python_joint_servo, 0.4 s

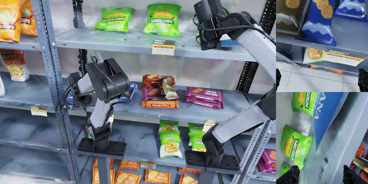R joints 55 59 94 -67 60 98, 225 -159 464, 95 -14 -27, -30 -29 -91, 53. L joints 46 61 22 -12 26 26, 237 364 77, 70 9 -71, 16 -99 4, 92. Camera -566 20 636, 86 10 -50, 13 -99 3
right.servo_j([0.965, 1.028, 1.647, -1.161, 1.042, 1.714])
right.gripper.move(0.053)
left.servo_j([0.802, 1.071, 0.389, -0.216, 0.445, 0.453])
left.gripper.move(0.092)

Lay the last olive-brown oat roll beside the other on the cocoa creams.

right.servo_j([0.965, 1.028, 1.647, -1.158, 1.040, 1.714])
right.gripper.move(0.052)
left.servo_j([1.028, 1.348, 0.567, -0.223, 0.707, 0.794])
left.gripper.move(0.094)
